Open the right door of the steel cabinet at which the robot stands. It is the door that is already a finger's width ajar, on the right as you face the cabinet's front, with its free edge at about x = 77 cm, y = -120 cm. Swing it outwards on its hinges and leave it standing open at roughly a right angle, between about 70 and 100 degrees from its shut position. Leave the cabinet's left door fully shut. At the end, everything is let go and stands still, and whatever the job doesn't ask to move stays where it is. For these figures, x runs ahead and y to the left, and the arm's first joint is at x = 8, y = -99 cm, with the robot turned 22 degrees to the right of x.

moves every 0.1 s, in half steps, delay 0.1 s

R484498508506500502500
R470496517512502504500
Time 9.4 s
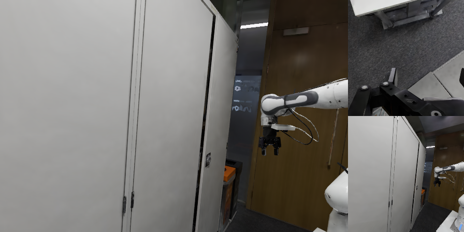C505 R645569509506598482407500464087e686492410

R431492538525504506500
R397488553537506510500
R364484568546508515500
R346482574554508518500
R340482580556510519500
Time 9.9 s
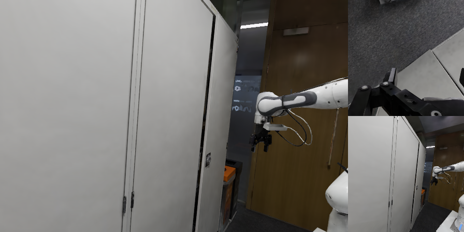C505 R629567518500600503406501465087e685491410

R340482582557510518500
R344482588558510516500
R343482592560510517500
R345482593560510517500
R346482594558510516500
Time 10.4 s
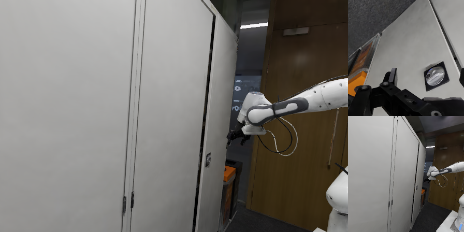C505 R601562532490593537405501470087e680491413

R357482590552510517500
R363480589550508517500
R384478581541508516500
R400480573534506515500
R429480557522504511500
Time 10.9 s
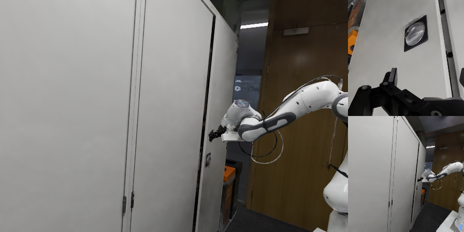C505 R574560546484571568403502476087e669491425

R450482543516504509500
R472482531509502504500
R483484522508502503500
R491486516
R493488512
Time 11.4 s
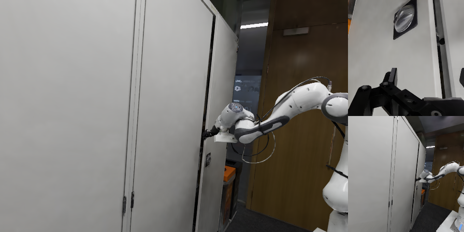C505 R566559551483566573403500477087e665493432

R494490511
R497490510
R497494510
R500496507
hold
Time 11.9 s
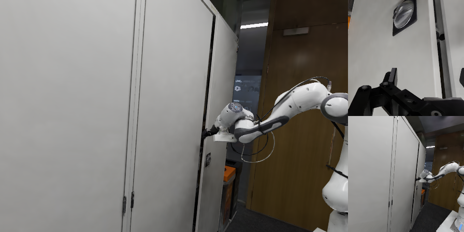C505 R566558552483564575403500477087e665493432

hold
hold
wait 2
R500500507
R498500516
R496500525
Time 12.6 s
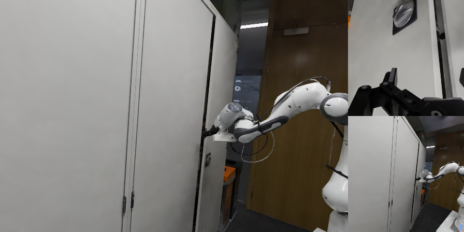C505 R566558553483564575403500478087e664493433

R493502532
R495502536
R497502538
R501502538
R505500536
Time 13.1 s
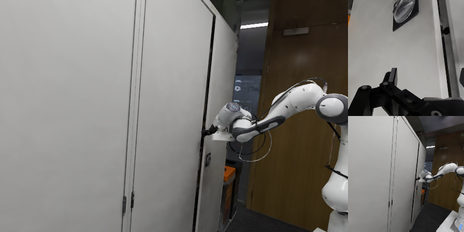C505 R565558558483564575402499479087e663494437

R505500536
R505500536
R508500523
R510500513
R516500499500496497500
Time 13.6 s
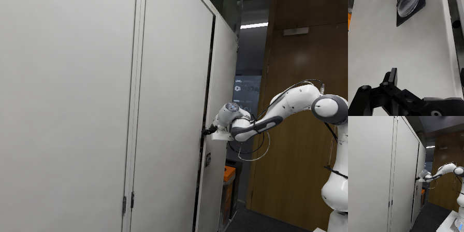C505 R567558564484564575402499480087e662495440

R519498492
R532498481
R546498472500498500500
R567498458
R588498446
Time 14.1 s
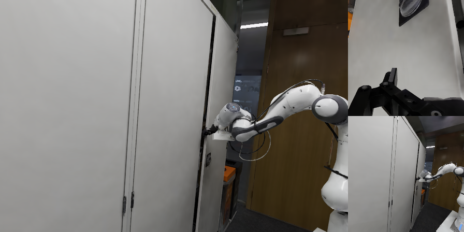C505 R569558564484564575402500480087e663494439

R614498435498502499500
R633498427
R651498423498504499500
R663498423498504499500
R676496422500506500500
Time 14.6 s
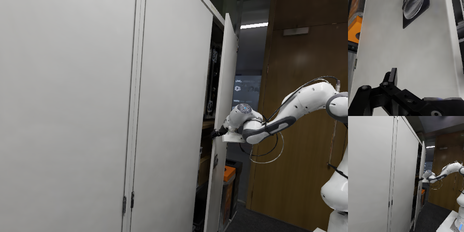C505 R583558556486564575402500481087e670492426

R685496424500506500500
R693496430499506502500
R698496434499506502500
R702496442499506504500
R700496448499506504500
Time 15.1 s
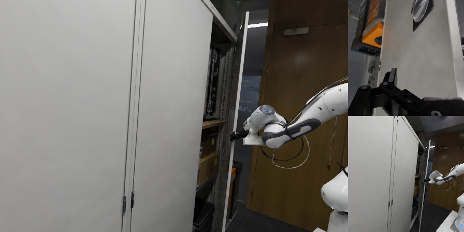C505 R609558547490565576401502485087e679492408

R695498454501504506500
R687498458500502507500
R675500467500500507500
R668502474501498508500
R658504486501498508500
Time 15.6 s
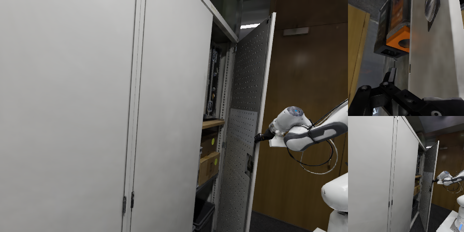C505 R647557544497565576400504492087e692497391

R652504497501496508500
R650506510501496508500
R647506521501496508500
R643504533501496508500
R639502542501496508500
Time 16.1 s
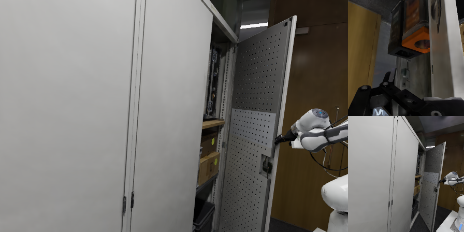C505 R680557546499565576400503496087e701501386

R636500555502496507500
R635502567501496506500
R635502577502496504500
R637502584
R638502589
